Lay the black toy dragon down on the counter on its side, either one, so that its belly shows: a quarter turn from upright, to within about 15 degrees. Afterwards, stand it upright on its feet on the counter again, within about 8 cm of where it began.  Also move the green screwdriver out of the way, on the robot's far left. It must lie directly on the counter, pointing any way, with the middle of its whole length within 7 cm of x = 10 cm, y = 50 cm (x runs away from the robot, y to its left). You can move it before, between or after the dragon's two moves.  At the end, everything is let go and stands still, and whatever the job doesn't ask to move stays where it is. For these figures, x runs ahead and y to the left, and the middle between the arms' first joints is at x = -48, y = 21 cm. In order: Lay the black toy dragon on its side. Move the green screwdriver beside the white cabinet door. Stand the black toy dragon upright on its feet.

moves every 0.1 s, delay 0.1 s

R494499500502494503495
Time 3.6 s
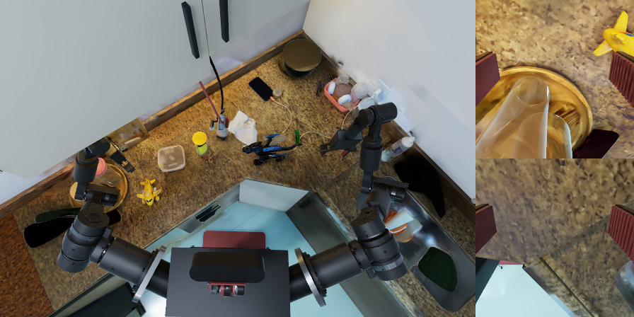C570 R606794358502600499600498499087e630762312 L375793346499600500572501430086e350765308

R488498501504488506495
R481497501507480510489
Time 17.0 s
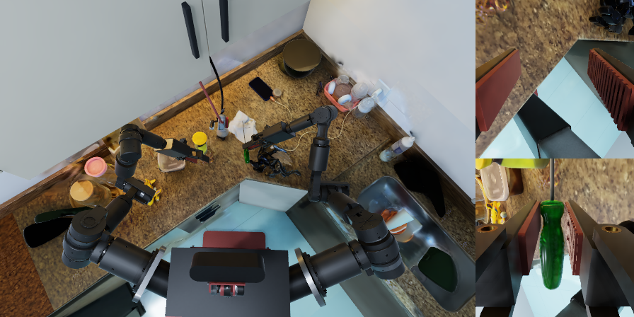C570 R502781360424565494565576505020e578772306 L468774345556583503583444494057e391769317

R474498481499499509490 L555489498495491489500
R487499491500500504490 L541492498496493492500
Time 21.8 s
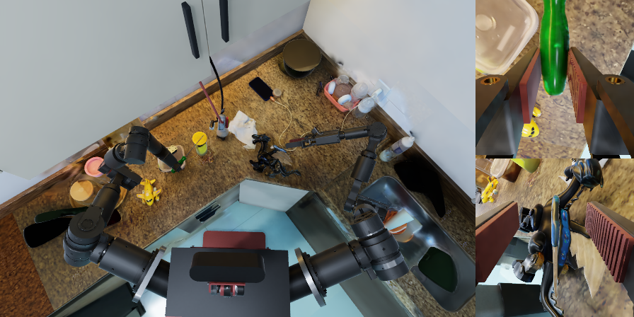C570 R557791370413549503542571557056e617778297 L428781344507600503578497438021e373750330

L468512555503504507490e468480502
L477522558501509504490
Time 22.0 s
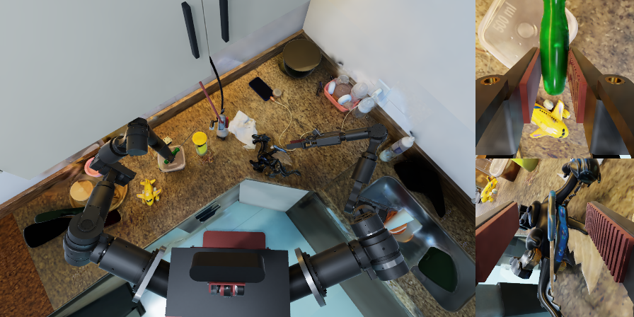C570 R557791370413549503542571557056e618779296 L423782352503600505577501436021e369747331

L483530558500511502490
L485533557499512501490
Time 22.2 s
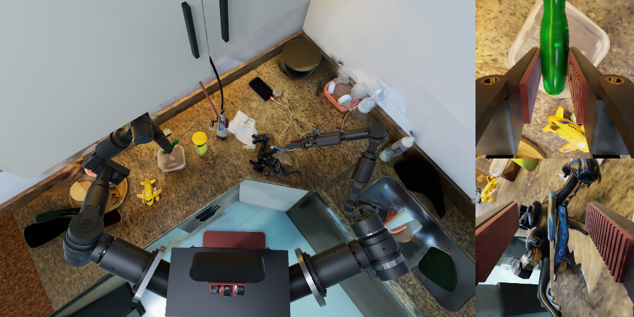C570 R557791370413549503542571557056e618779296 L420787365501600506570503429021e364745331

L485536554498512501490
L484538552497512501490
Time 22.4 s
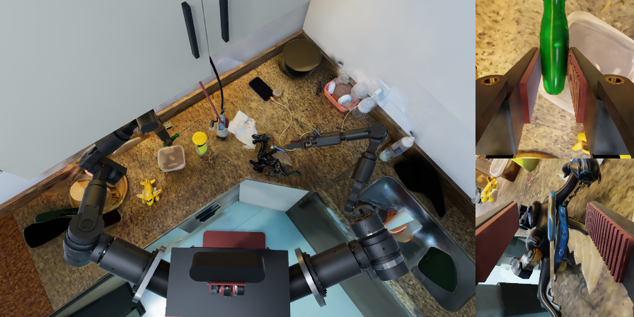C570 R557791370413549503542571557056e618779296 L418794376501600504562503422021e362743331

L484538545497510501490
L484537539496508501490
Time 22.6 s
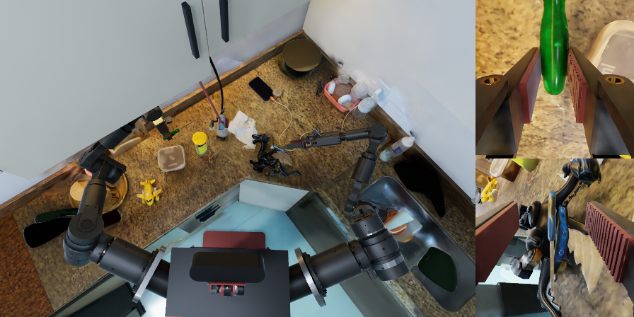C570 R557791370413549503542571557056e618779296 L415802386501600502554501416021e362742332

L489533524497505501490
L496529512
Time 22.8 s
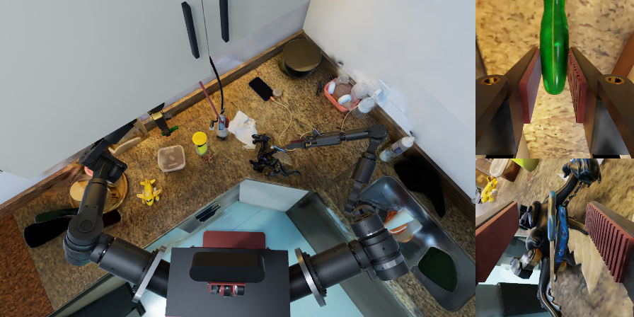C570 R557791370413549503542571557056e618779296 L410811395500600500549500413021e365741333

L498527503
L499526501
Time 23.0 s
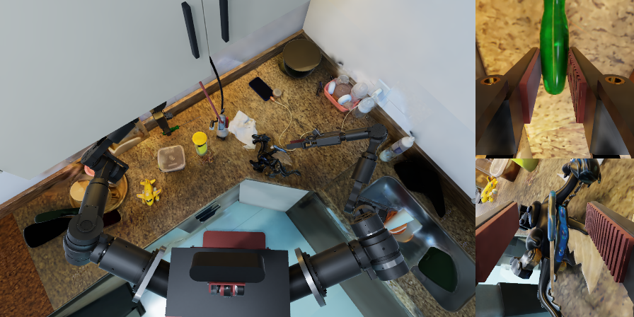C570 R557791370413549503542571557056e618779296 L411814396500600500549500413021e365742333

L500518500
L500511499
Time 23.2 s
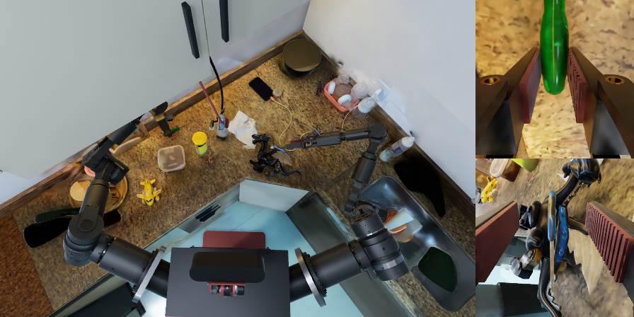C570 R557791370413549503542571557056e618779296 L411820396500600499549499413021e366744332

L500504499500501500524
L500501500500501500524
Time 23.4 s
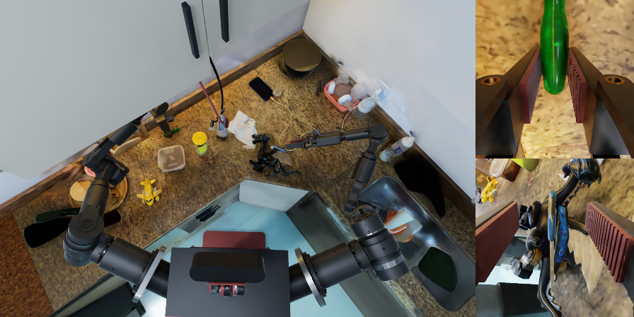C570 R557791370413549503542571557056e618779296 L411821396500600499549499413021e366744332

L500500500500500500522
L500500500500500500507
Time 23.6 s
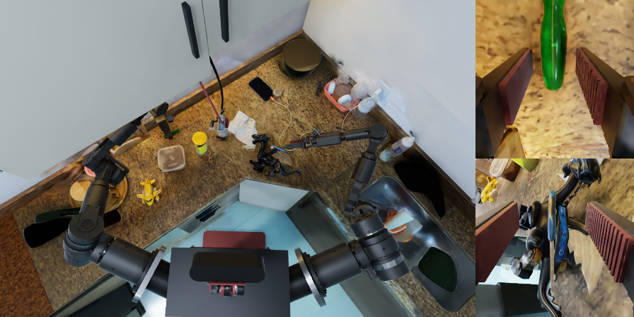C570 R557791370413549503542571557056e618779296 L411821396500600499548499412043e366744332

hold
hold
